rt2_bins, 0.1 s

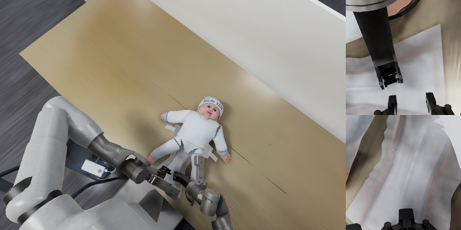R 233 21 15, -4 61 -79, 47 -68 -55, 0. L 192 41 68, 16 -40 -90, -98 -18 -9, 38. Camera 246 53 937, 21 18 -96, 67 -74 0

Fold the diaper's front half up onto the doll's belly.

0 128 128 128 128 128 128 255 124 127 126 128 128 128 120
